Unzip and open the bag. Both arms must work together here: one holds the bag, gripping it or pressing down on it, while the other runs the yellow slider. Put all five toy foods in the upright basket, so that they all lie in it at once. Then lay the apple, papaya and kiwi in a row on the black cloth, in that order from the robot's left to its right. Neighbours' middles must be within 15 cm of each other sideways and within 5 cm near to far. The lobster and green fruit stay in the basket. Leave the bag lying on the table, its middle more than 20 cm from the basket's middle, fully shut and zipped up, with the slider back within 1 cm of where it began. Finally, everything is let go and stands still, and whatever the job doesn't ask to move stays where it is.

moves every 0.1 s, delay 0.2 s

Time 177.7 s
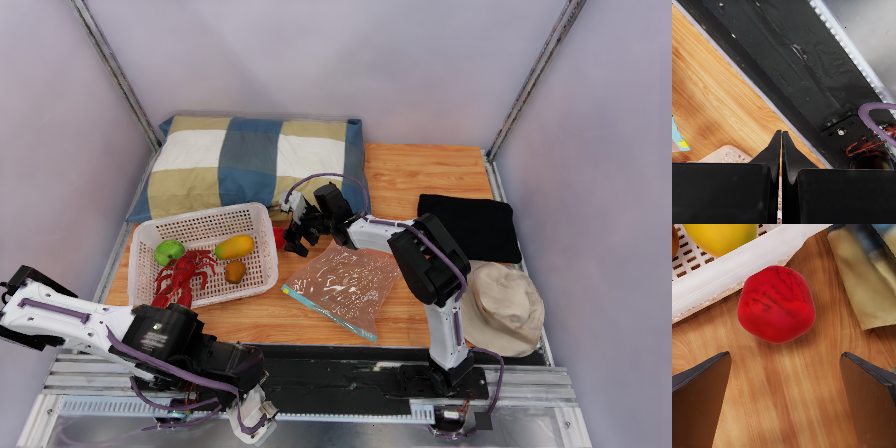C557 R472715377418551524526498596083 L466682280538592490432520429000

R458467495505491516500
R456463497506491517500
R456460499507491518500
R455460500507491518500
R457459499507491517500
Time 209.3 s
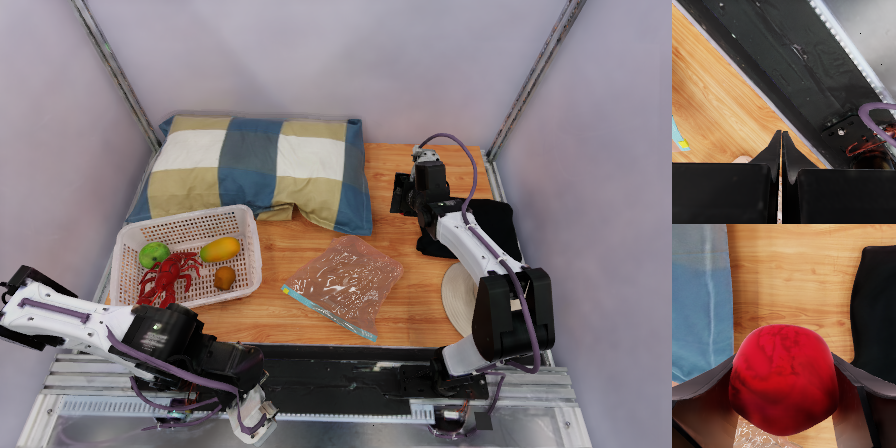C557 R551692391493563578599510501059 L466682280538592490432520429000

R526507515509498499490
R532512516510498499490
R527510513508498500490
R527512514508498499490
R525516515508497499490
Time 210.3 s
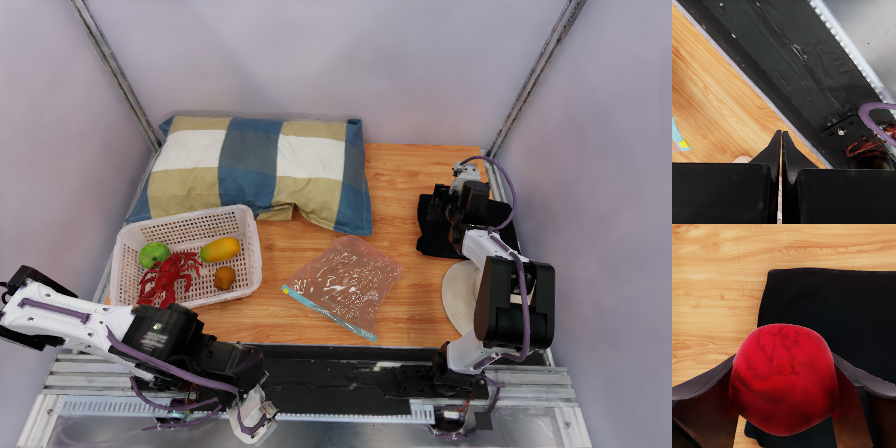C557 R579702394501551586600506496059 L466682280538592490432520429000

R504534504499499501490
R503525504
R502520505
R500517506500499501490
R498520504
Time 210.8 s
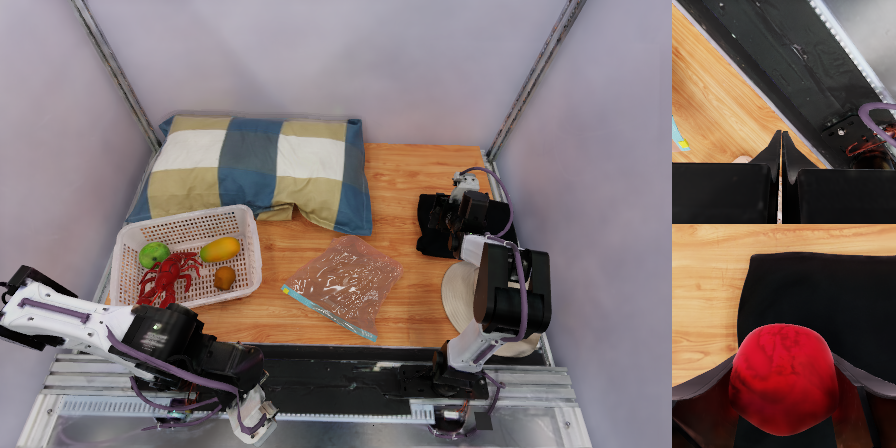C557 R581711395501551586600505496059 L466682280538592490432520429000

R498522502498499502490
R497522501498499502490
R497520502498499502490
R497519502
R497518502
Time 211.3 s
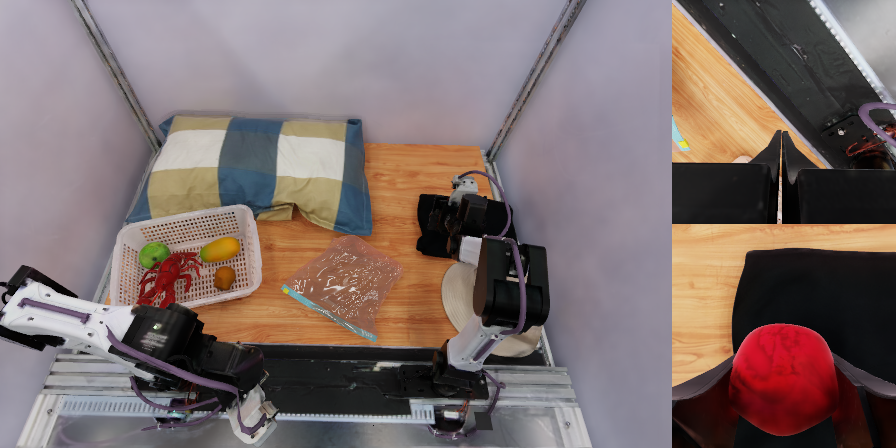C557 R581714395501551586600505496059 L466682280538592490432520429000

R498517502
R498515502
R498513502
R497512501498499502525
R497512501498499502525
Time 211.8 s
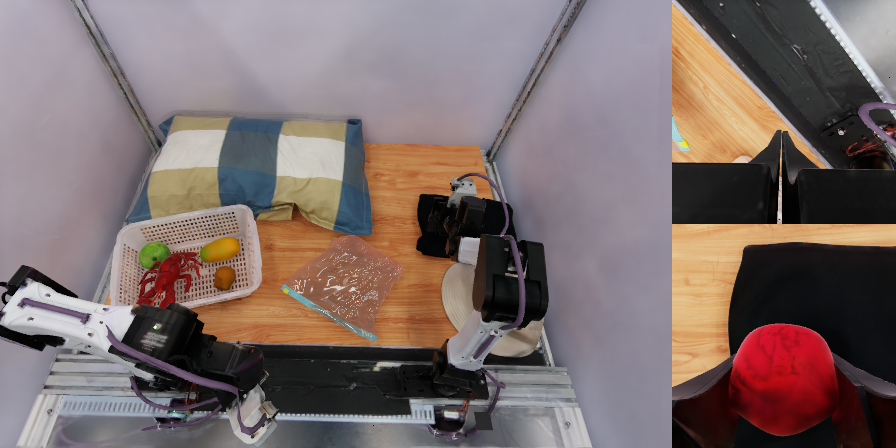C557 R581716395501551586600505496059 L466682280538592490432520429000

R497511500498499502524
R497507501
R498501501
R499499501
hold
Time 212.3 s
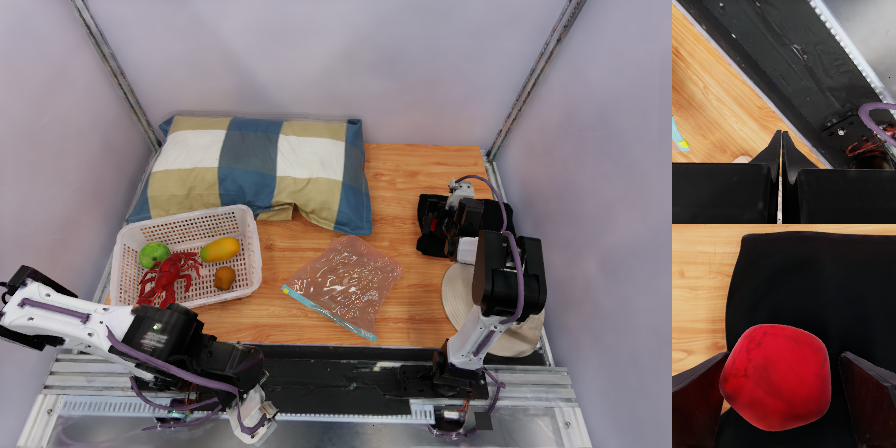C557 R581719395500552585600506497083 L466682280538592490432520429000

hold
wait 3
R498493498498501501508
R496486496496501501508
R498470495495502501506
R501453496496502500500
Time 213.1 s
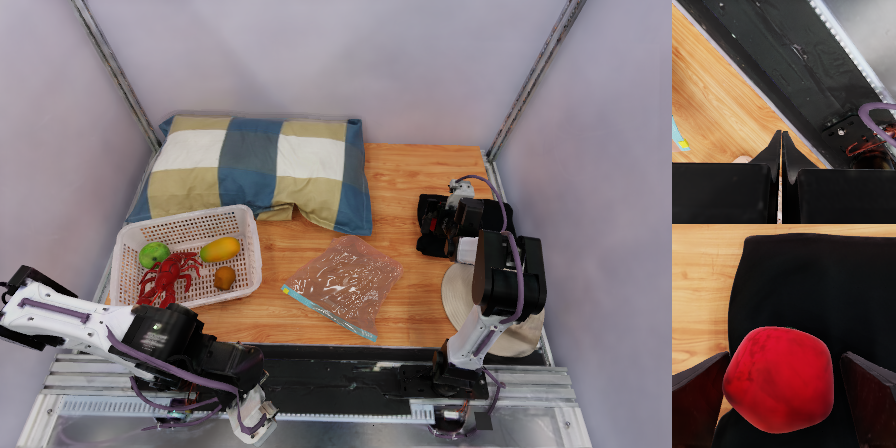C557 R580719395499553585600507497087 L466682280538592490432520429000

R491435501498495497500
R479428502499487494500
R465446498496483494500
R455466494493481494500
R451483490491481495500
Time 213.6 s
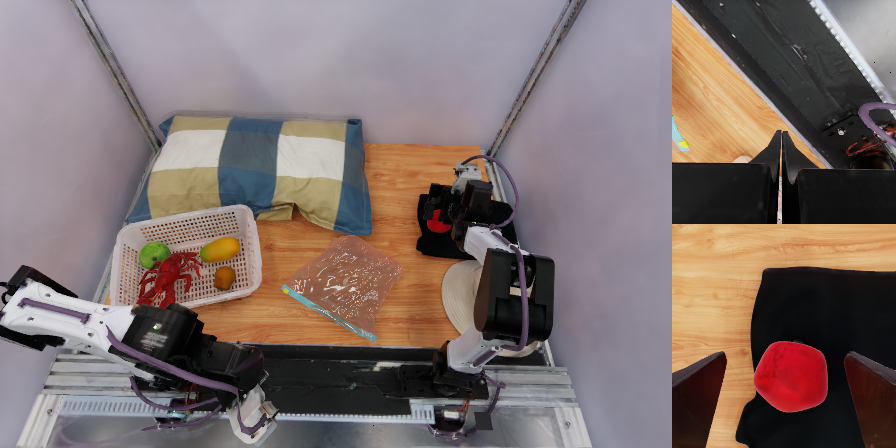C557 R578701396497552585600506500091 L466682280538592490432520429000

R463492490492486496500
R464489491494486496500
R463484493496486496500
R456480494497485496500
R464481495498487497500
